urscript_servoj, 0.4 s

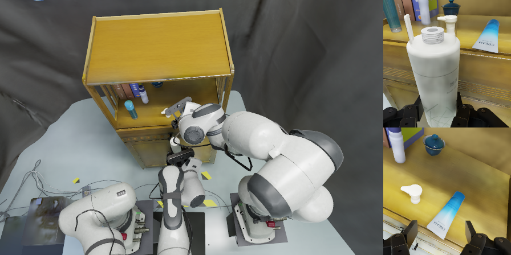R joints -13 -15 46 -151 -81 171 86, 425 -8 124, 69 8 -72, 36 -90 24, 72. L joints 21 -70 -120 -161 -17 168 -102, 313 47 -20, 87 23 -44, 26 -97 0, 47. Camera -138 -15 1081, 46 -2 -89, -8 -100 -2
servoj([-0.2198, -0.2661, 0.8093, -2.6315, -1.4161, 2.9902, 1.5024]) # right
rq_move(46) # right
servoj([0.3708, -1.2218, -2.0960, -2.8158, -0.2961, 2.9372, -1.7809]) # left
rq_move(120) # left

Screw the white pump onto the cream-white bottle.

servoj([-0.2759, 0.0105, 0.8933, -2.4371, -1.9802, 2.9641, 2.0776]) # right
rq_move(47) # right
servoj([0.3710, -1.2218, -2.0954, -2.8158, -0.2993, 2.9372, -1.7759]) # left
rq_move(236) # left
